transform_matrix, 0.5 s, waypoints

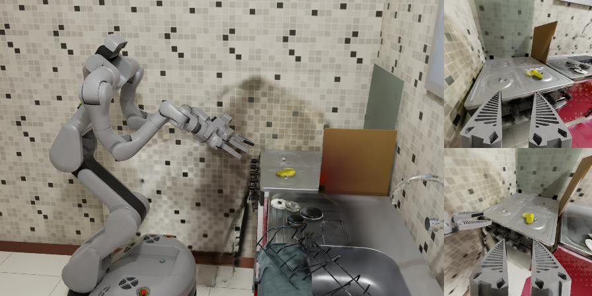R 543 63 122, 68 39 -62, 50 -87 0, 71. L 595 287 78, 88 -24 -41, -26 -96 0, 84. Base. Camera 712 -1782 825, -12 93 -34, 99 13 0
right matrix: 0.534 0.500 0.682 0.543 0.309 -0.866 0.392 0.063 0.787 0.001 -0.617 0.122; gripper: 0.071
left matrix: 0.391 -0.264 0.881 0.595 -0.111 -0.964 -0.240 0.287 0.914 -0.003 -0.407 0.078; gripper: 0.084
base: 0.000 0.000 0.000

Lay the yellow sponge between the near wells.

right matrix: 0.535 0.499 0.682 0.543 0.309 -0.867 0.392 0.063 0.787 0.001 -0.617 0.122; gripper: 0.070
left matrix: 0.393 -0.263 0.881 0.595 -0.109 -0.965 -0.240 0.287 0.913 -0.002 -0.408 0.078; gripper: 0.085
base: 0.025 0.002 0.000
